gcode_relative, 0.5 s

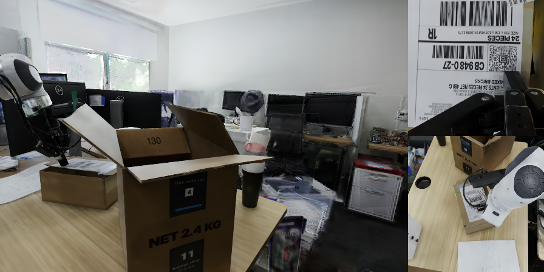R 418 174 130, 23 -26 -94, -87 -49 -8, 0. Camera 136 -593 382, 80 57 -20, 59 -81 5

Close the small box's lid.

G91 G1 X-13.3 Y-2.0 Z94.4 A-0.2 B0.4 C0.0 S53.8
